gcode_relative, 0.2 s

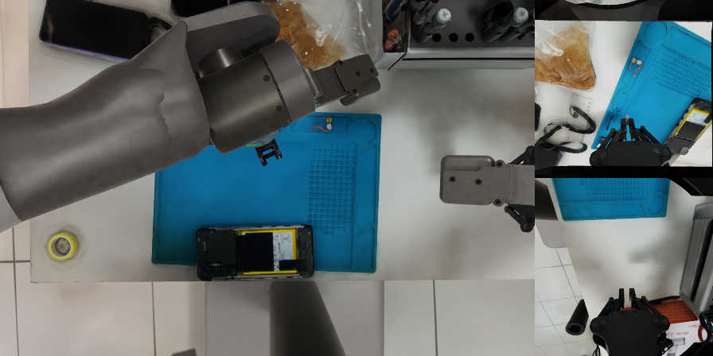R 290 -215 108, 1 5 -100, 100 -5 1, 10. L 363 76 48, -1 0 -100, -92 -40 1, 5. Camera 306 60 618, -1 1 -100, -1 -100 -1

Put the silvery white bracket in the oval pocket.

T1 G91 G1 X0.0 Y0.0 Z0.0 A0.0 B0.0 C0.0 S10.2
T2 G91 G1 X6.8 Y-5.6 Z-5.6 A-0.4 B0.2 C-8.2 S2.9
